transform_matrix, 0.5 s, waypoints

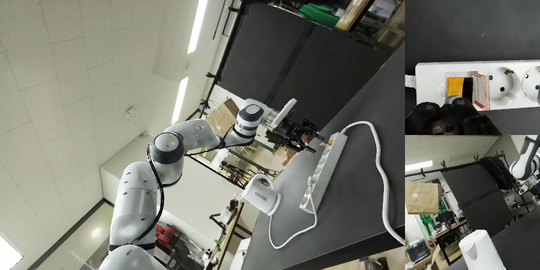R 670 -93 79, -28 -16 -94, -83 54 16, 60. Camera -46 -571 345, 68 71 17, 46 -23 -86
matrix: -0.483 -0.828 -0.285 0.670 -0.827 0.538 -0.162 -0.093 0.288 0.157 -0.945 0.079; gripper: 0.060

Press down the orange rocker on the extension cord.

matrix: -0.486 -0.835 -0.259 0.675 -0.828 0.534 -0.169 -0.095 0.279 0.132 -0.951 0.061
